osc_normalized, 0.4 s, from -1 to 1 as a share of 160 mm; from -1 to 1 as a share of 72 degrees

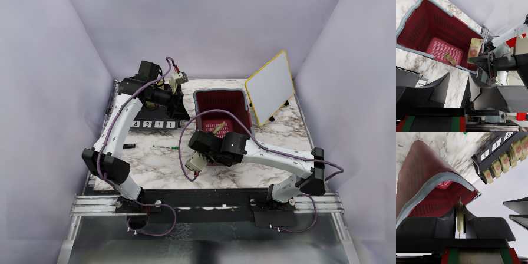R 214 -17 245, 57 23 -79, 41 76 51, 15. L 284 79 323, 6 -87 -49, -86 -29 41, 52. Camera -170 39 957, 50 -1 -87, -1 -100 0

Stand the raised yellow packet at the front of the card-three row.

[-0.075, 0.202, 0.044, -0.122, -0.056, 0.168, 0.75, -0.090, -0.150, -0.009, -0.018, -0.008, -0.052, -0.16]
